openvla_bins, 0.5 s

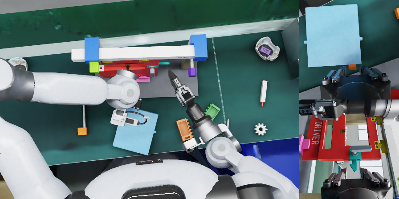R 67 -80 1117, -53 -84 15, -1 -17 -99, 32. L -70 19 1244, 1 13 99, -96 -26 4, 32. Camera 1273, 0 -17 -99

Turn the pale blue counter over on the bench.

128 128 128 128 128 128 95 129 128 133 128 128 128 92
